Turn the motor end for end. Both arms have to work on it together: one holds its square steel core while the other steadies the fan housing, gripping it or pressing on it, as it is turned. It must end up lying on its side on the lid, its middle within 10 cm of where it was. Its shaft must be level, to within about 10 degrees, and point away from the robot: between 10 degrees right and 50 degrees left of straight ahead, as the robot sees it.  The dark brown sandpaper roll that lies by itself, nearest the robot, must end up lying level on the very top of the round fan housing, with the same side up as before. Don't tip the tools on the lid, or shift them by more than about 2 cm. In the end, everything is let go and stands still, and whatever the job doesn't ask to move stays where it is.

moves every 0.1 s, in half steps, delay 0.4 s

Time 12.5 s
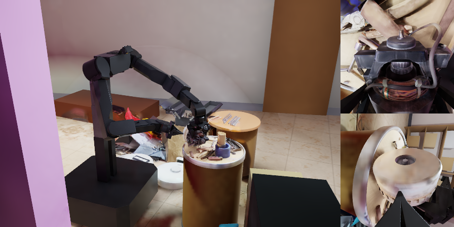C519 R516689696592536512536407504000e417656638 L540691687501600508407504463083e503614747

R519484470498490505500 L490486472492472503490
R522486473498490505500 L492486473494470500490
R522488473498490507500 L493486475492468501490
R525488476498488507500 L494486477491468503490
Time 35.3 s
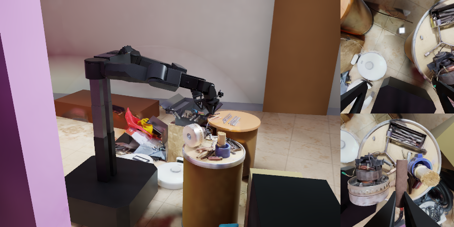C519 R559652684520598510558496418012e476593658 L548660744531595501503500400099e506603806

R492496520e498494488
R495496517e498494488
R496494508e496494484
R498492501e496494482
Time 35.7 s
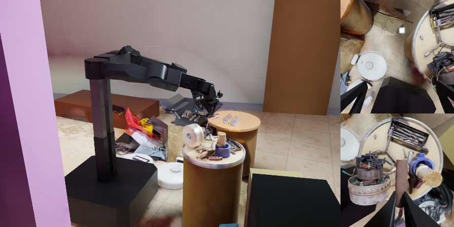C519 R559653685519598509559497419012e476593659 L548660744531595501503500400099e506603806

R497490499e495494481
R497490499e495494481
R497492499e495496481
R497496499e495498481
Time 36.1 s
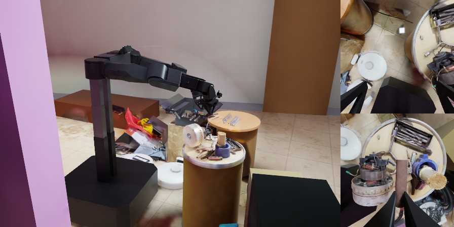C519 R558653687518598510560497420012e476593659 L548660744531595501503500400099e506603806

R496498499e495498481
R496498499e495500481
R496498499e495500481
R496498499e496500482
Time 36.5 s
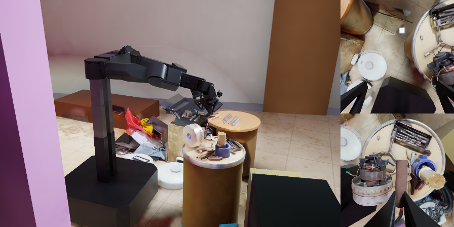C519 R558653687518598510560497420012e476592659 L548660744531595501503500400099e506603806

R496498499e495500481
R496498499e495500481
R496498499e496500482
R496498499e495500481
R496498499e496500482
R496498499e496500482
R496498499e496500482
R496498499e496500482
R496498499e495500481
R496498499e496500482
R496498499e495500481
R496498499e496500482
R496504501500494500500
R495508504502488499500
R491514503500482500500
R487520498500480500500
R484524497500478500500
R478530497501476502500
R470538494502474506500
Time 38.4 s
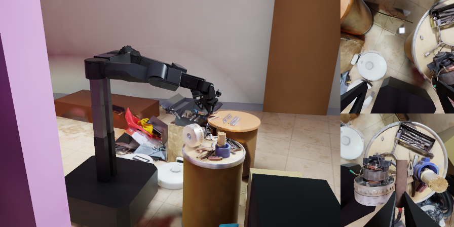C519 R557653689518597513565499424012e476592659 L548660744531595501503500400099e506603806

R465542492503472508500
R464542488503474508500
R459538487503474509500
R455536487504474511500
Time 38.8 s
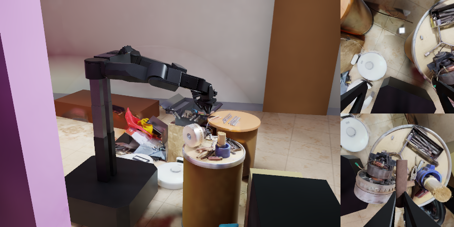C519 R554654692515597519579500439012e476593659 L548660744531595501503500400099e506603806

R456538484504476511500
R453536483502478512500
R461532480502484510500
R470524483501490508500
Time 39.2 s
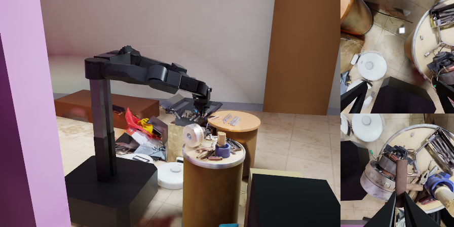C519 R546659694504597525591507460012e475596659 L548660744531595501503500400099e506603806

R472524482501492508500
R472524481501492508500
R477524477501494508500
R478522476498496507500
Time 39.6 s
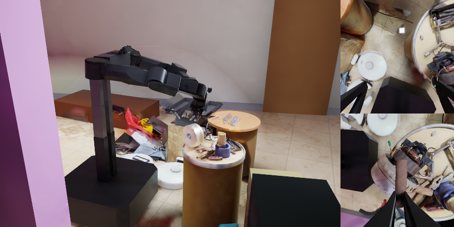C519 R538662694493596528596514475012e475598659 L548660744531595501503500400099e506603806

R492522479
R486516484499498504500
R482514481500496506500
R482516479500496506500
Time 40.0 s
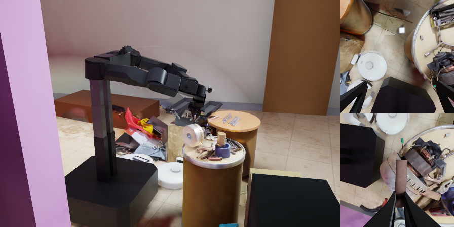C519 R533664694486595529597519484012e475599659 L548660744531595501503500400099e506603806

R487518481
R490518484
R490514484e495516491
R493512481e493518494
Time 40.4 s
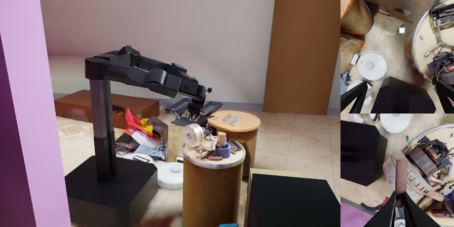C519 R531664693483594530597521487012e475600659 L548660744531595501503500400099e506603806

R498508488504504501500
R493514488
R496514489
R496512489
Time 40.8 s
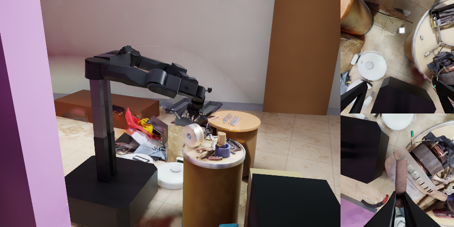C519 R529665693482594528597522489012e474601659 L548660744531595501503500400099e506603806

R501504491
R501500491
hold
hold
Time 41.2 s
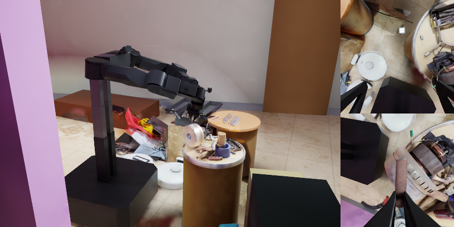C519 R529667692482594529597523488012e474602658 L548660744531595501503500400099e506603806

hold
hold
R500508500
R500514500499500498500
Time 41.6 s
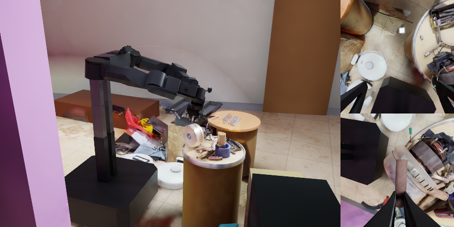C519 R529667691482594529597522487012e474603658 L548660744531595501503500400099e506603806

R501520504
R497516510501498497500
R498520507e499504496
R496514512502498499500
R498512505
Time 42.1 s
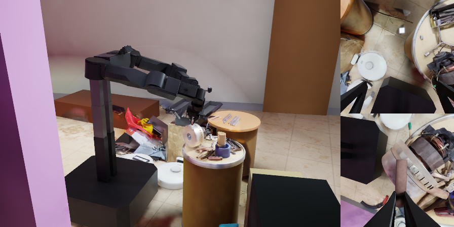C519 R529668689483594528597522487012e473604658 L548660744531595501503500400099e506603806

R495512508
R496508506
R498506507
R498504507
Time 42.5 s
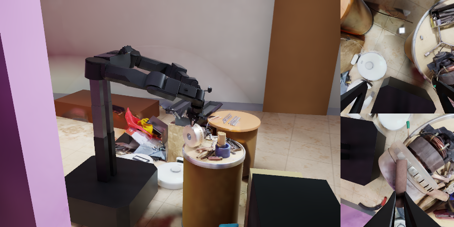C519 R530671690485594529597520487012e473604658 L548660744531595501503500400099e506603806

R500504506
R498502507498498501522
R497502510498498501522
R498500507500498500513
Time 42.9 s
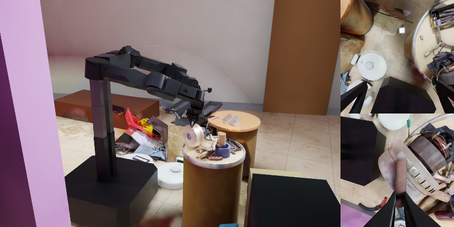C519 R529672689485594529597520486012e473605658 L548660744531595501503500400099e506603806

R498500507
R499500504
hold
R499500504
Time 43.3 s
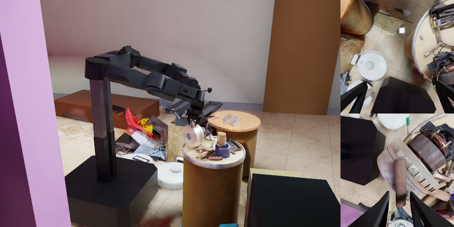C519 R529672689485595529597520486032e473605658 L548660744531595501503500400099e506603806

R501490502
R498480501501500502500
R500460500504500505500e500490489
R505440492501500504500e502482487
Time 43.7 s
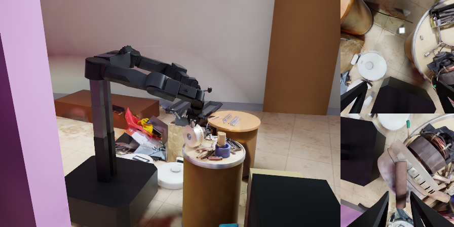C519 R529672690485594529597520486033e473605658 L548660744531595501503500400099e506603806

R531440469500512494507
R538446446499520492507
R534454419495524493500
R532458414495526491500
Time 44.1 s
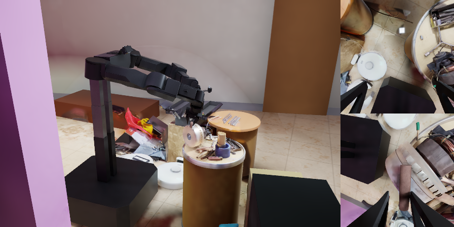C519 R527670691479594527596525489033e473605658 L548660744531595501503500400099e506603806

R533456422495524491500e490466455
R525450423495520493500
R521462430493518494500
R517462436498518494500
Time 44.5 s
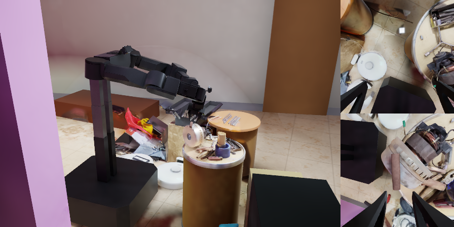C519 R532663685485595528595522479039e473602654 L548660744531595501503500400099e506603806

R515466441496516495500
R510472462499510496500
R507476472501508496500
R506478470501508497500
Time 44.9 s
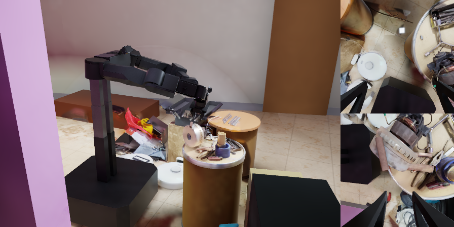C519 R536657673491596526593518467039e471598648 L548660744531595501503500400099e506603806

R504476464499508498500
R511476466499510496500
R507478466499508496500
R509474471501508496500
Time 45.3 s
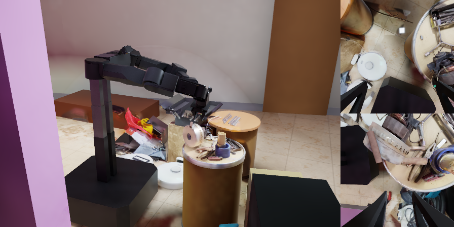C519 R537654668494597525591516461039e470596645 L548660744531595501503500400099e506603806

R507474466499508496500
R506476470501508496500
R505480479501506497500
R503482484
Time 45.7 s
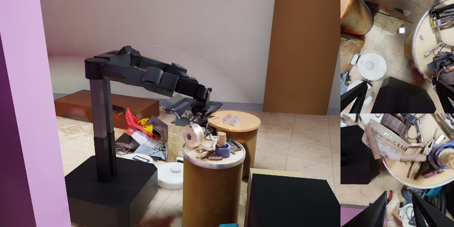C519 R538653666495597525589516458039e470595644 L548660744531595501503500400099e506603806

R506486487
R506486487
R506486487
R505488490
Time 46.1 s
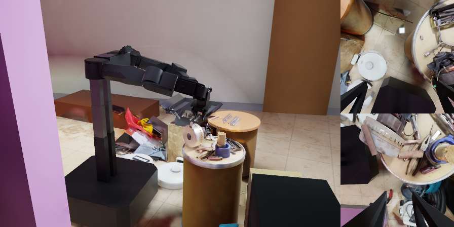C519 R538652663496597524588515456039e469594642 L548660744531595501503500400099e506603806

R503490490
R503490490
R502494495
R502496499
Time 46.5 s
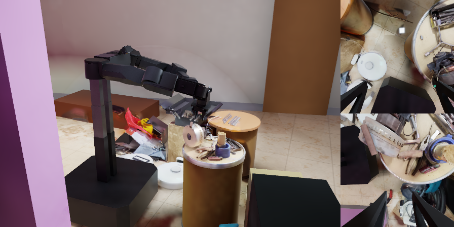C519 R538651662496597524588515455039e469594642 L548660744531595501503500400099e506603806

hold
hold
hold
hold
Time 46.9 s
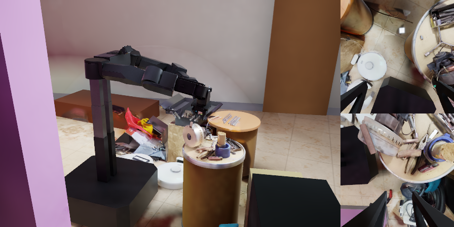C519 R538650661497597524588514454039e469593642 L548660744531595501503500400099e506603806

hold
hold
hold
hold
hold
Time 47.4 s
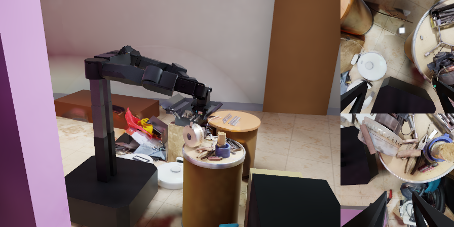C519 R539650661497597524588514454039e469593642 L548660744531595501503500400099e506603806

hold
hold
hold
hold
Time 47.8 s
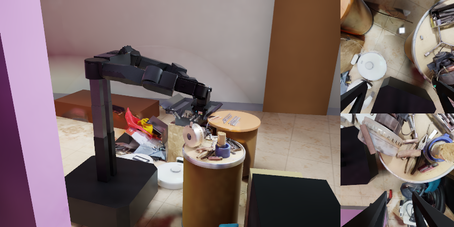C519 R539650661497597524588514454039e469593642 L548660744531595501503500400099e506603806

hold
hold
hold
hold
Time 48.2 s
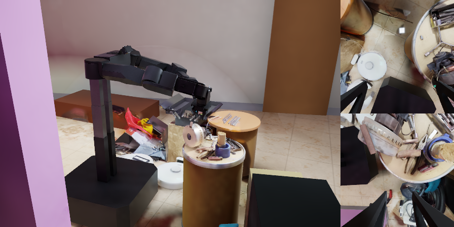C519 R539650661497597524588514454039e469593642 L548660744531595501503500400099e506603806

done
